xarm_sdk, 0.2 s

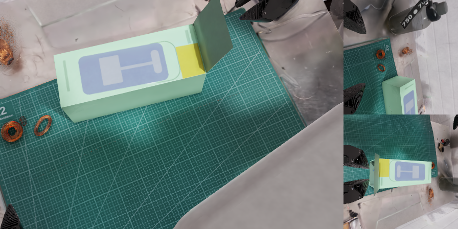R 417 -155 234, 6 62 -78, 99 -10 -1, 20. L 266 341 184, 78 -21 -59, -27 -96 -1, 92. Camera 152 64 826, 23 -8 -97, -33 -94 0
right.set_servo_cartesian([417.3, -154.7, 233.6, -179.3, -38.8, 83.7])
right.set_gripper_position(187)
left.set_servo_cartesian([266.0, 340.9, 183.6, -178.6, -53.9, -16.9])
left.set_gripper_position(850)

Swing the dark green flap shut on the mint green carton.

right.set_servo_cartesian([421.2, -127.5, 241.1, -180.3, -36.3, 85.1])
right.set_gripper_position(193)
